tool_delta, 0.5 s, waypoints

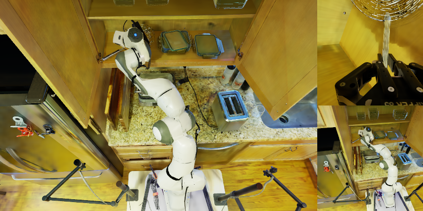R -207 855 924, -29 76 59, 48 65 -59, 13. Camera 1414, 0 86 51, 100 0 0

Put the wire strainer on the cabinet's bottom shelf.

R518495534499501500487
